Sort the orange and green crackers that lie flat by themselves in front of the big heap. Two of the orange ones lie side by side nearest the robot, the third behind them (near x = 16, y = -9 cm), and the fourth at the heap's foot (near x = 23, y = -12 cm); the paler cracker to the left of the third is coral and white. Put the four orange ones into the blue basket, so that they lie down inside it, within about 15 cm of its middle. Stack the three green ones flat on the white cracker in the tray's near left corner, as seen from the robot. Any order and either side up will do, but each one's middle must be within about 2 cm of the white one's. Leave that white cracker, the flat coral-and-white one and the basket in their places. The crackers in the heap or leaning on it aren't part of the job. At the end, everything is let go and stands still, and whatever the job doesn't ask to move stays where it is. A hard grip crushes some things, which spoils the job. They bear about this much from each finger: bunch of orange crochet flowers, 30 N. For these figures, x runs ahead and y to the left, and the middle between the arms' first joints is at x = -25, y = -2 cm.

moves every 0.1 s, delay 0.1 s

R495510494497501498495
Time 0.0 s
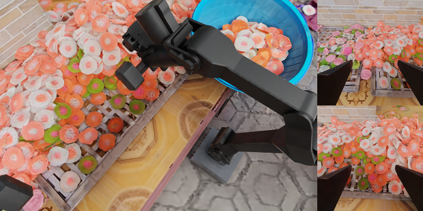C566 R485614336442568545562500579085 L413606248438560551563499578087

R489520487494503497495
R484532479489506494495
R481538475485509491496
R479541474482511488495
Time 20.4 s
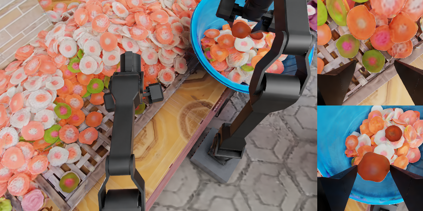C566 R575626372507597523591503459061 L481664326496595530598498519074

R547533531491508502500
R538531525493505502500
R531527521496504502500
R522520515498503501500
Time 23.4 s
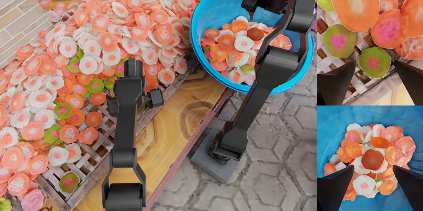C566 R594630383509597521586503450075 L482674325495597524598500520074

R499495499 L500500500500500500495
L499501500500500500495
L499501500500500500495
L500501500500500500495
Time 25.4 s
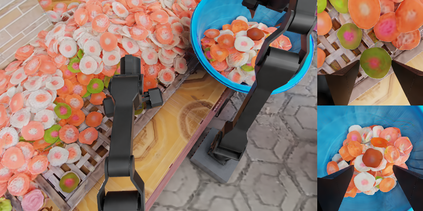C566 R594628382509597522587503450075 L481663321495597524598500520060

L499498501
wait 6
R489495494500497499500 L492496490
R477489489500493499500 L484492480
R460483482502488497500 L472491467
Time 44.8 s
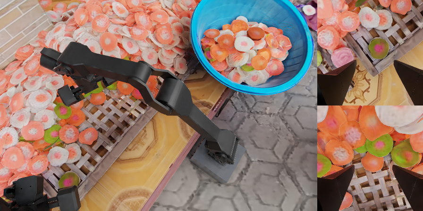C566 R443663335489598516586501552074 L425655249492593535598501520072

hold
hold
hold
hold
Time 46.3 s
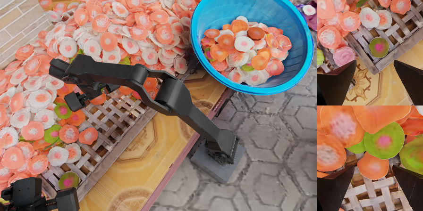C566 R444674335489598516586501551074 L426655249492593535598501520072

R500502499500500500495
R500500499500500500495
R500500500500500500495
R500500500500500500495
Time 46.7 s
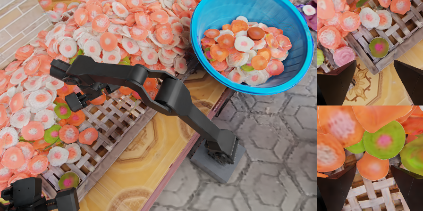C566 R444674335489598516586501551063 L426655249492593535598501520072

R501500500500500500495
R500500500500500500495
R500500499500500500495
R499499500500500500495
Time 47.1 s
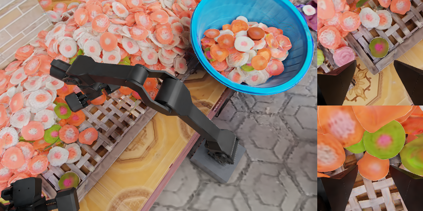C566 R444674335489598516586501552059 L426655249492593535598501520072

R500500500500500500507
hold
R501499496
R503498492
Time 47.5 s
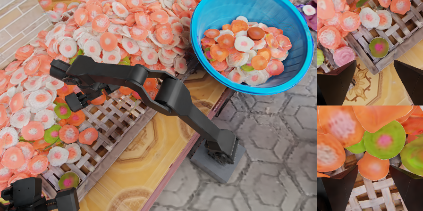C566 R444674335489598516586501552059 L426655249492593535598501520072

R503497489
R503497489
R503488492
R502478495
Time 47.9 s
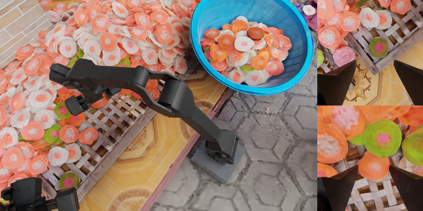C566 R445672330489598516585501552059 L426655249492593535598501520072

R502474491
R503474487
R502486491
R501495498
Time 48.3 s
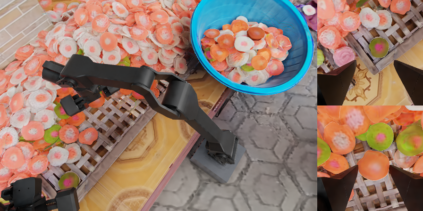C566 R446663326489598516585501552059 L426655249492593535598501520072

hold
hold
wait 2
R506488502500501500500
R512476504500502500500
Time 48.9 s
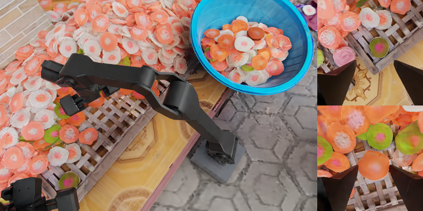C566 R446662327489598516586501552059 L426655249492593535598501520072

R523463509500505500500
R532458513499506500500
R542456517499508500500
R548457519499509500500
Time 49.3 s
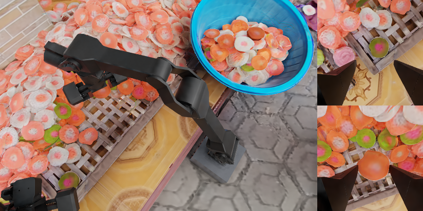C566 R458646332491598517590501544059 L426655249492593535598501520072

R554462521500511501500
R556467522500511501500
R557471522501512502500
R559473523502513503500
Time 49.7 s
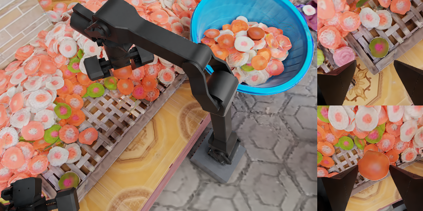C566 R480631341492598518596503529059 L426655249492593535598501520072

R560476524504513504500
R561478524504513503500
R561480524504514502500
R562482524504514502500
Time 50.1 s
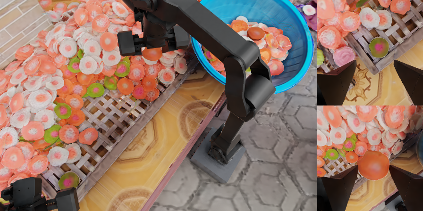C566 R504622350492596525599506511059 L426655249492593535598501520072

R563485524503514501500
R564487524502515500500
R563491525502515499500
R564493525502514499500
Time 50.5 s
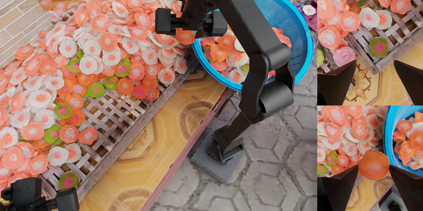C566 R530616360497595530599506490059 L426655249492593535598501520072

R564499525501514498500
R564504525500514498500
R562512524498513499500
R562515524498512499500
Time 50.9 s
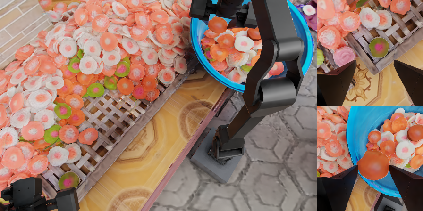C566 R555618370505595530596504471059 L426655249492593535598501520072

R561522524496511499500
R559526523495511500500
R554530521494510501500
R550530519494509502500
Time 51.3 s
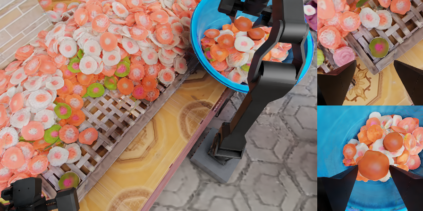C566 R579628378509597522590502457059 L426655249492593535598501520072

R541527517496506501500
R534525513498504501500
R523519510499503500500
R517514507
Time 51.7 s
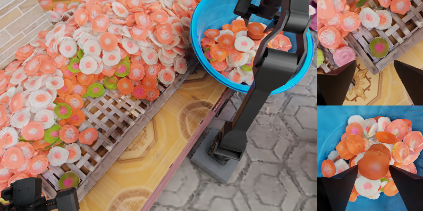C566 R593639383509598517587501451059 L426655249492593535598501520072

R509509504
R504507502
R500505501
R500503500
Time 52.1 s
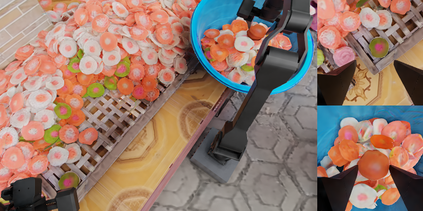C566 R595641385509598517587501450059 L426655249492593535598501520072

R500502500501500500515
R500500500501500500515
R500500500500501501509
hold
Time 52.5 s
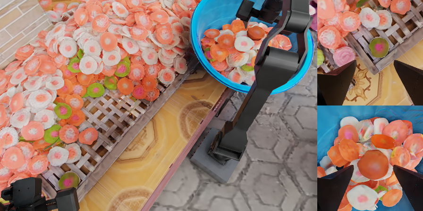C566 R595642384509598518587501450074 L426655249492593535598501520072

hold
hold
hold
R501492499500500500500
R500483499501500499500
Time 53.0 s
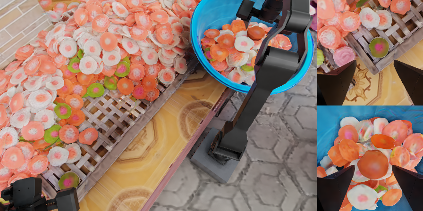C566 R595641385509598518587501450073 L426655249492593535598501520072

R499472496503500499500
R497466492504500498500
R494464486504500498500
R493467483504500498500
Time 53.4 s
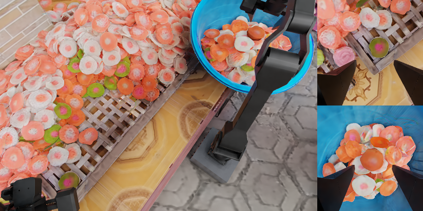C566 R594629382511597522587502450073 L426655249492593535598501520072

R493474482503500499500
R494480484
R497491490
R498497497
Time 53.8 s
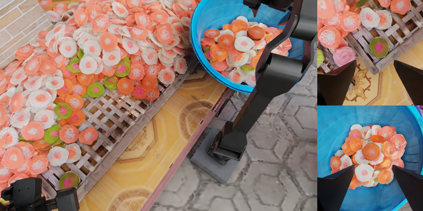C566 R591621376512596525587502450073 L426655249492593535598501520072

hold
hold
hold
hold
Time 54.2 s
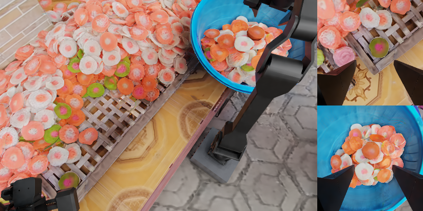C566 R591621376512596525587502450073 L426655249492593535598501520072

hold
hold
hold
hold
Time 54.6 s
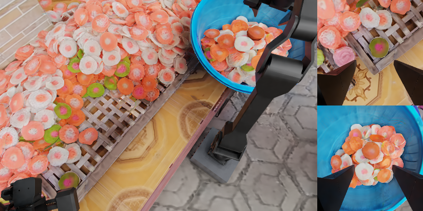C566 R591620376512596525587502450073 L426655249492593535598501520072

hold
hold
hold
hold
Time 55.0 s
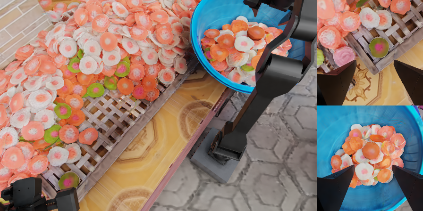C566 R591620376512596525587502450073 L426655249492593535598501520072

done
